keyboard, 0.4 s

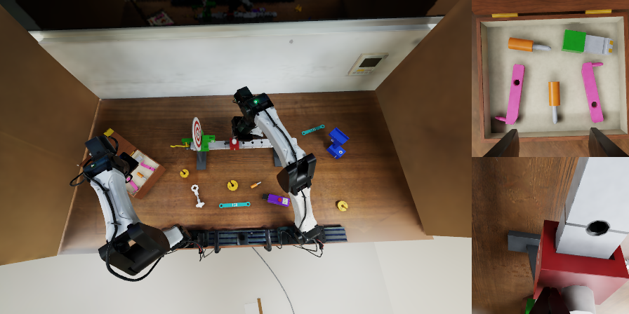R -11 729 359, -41 91 -7, 22 2 -98, 0. L -438 713 215, -34 91 23, 57 0 82, 40. Camera 909, -1 94 35, 100 1 0

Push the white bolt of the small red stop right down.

R> d1 w8 L> x1
